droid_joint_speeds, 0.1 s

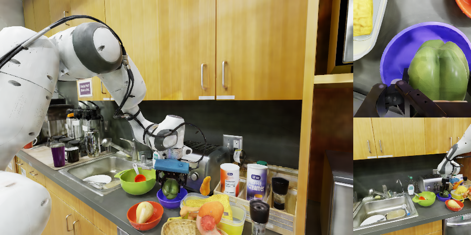R joints 9 25 -12 -119 20 145 -36, 603 -14 64, 7 12 -99, -30 95 10, 73. Camera -87 -384 482, 90 43 -11, 43 -90 -2

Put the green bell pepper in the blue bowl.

[-0.02, 0.06, 0.01, 0.03, 0.01, 0.02, -0.02, 0.63]
